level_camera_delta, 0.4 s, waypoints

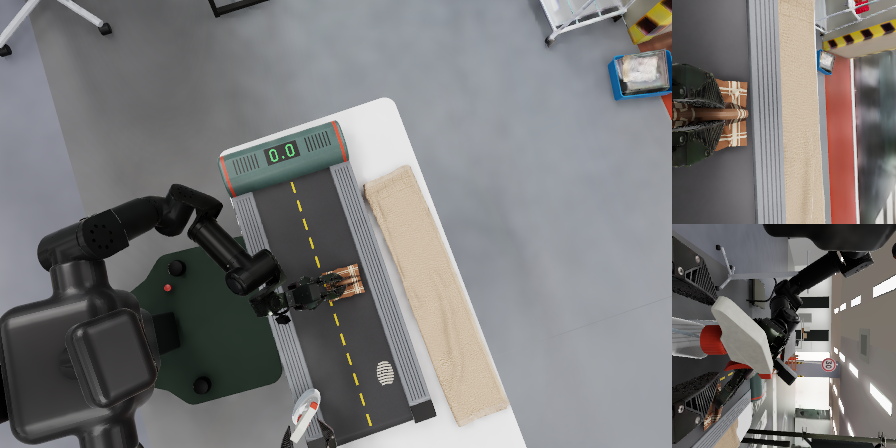R -73 1231 -336, -27 5 96, 96 0 27, 70. L 28 1386 3, 77 60 22, 27 1 -96, 12. Camera 1477, 1 99 12, 100 -1 0

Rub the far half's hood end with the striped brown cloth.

R500500500500500500501 L505501492500500499488
